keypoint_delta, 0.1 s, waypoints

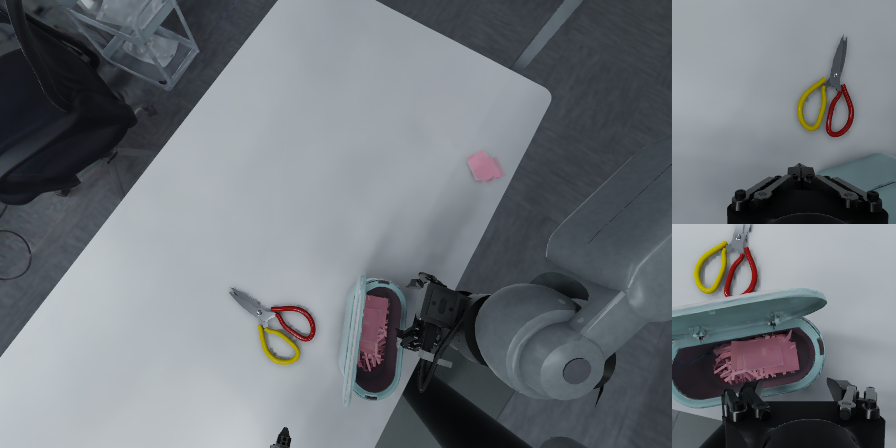R 134 612 -18, -18 98 4, 31 1 95, 76. L -66 584 -205, 3 96 27, 34 -27 90, 0. Camera 762, 2 98 21, 100 -2 0

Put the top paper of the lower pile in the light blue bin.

R520499531492498502517501501 L500500500500500500500500500
